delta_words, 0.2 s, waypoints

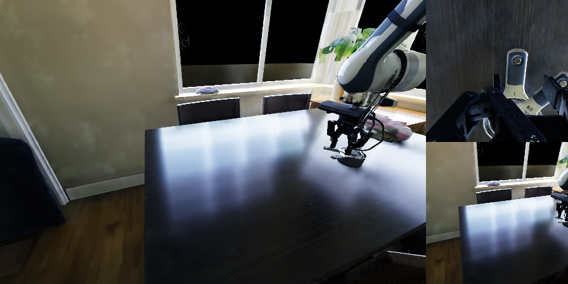R 473 310 551, -1 100 -2, -32 1 95, 52. Camera 382, 0 45 89, 100 0 0

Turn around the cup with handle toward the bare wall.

R right 58 up 18 away 24 tipaway 2 ccw 11 tipright 4 close 1
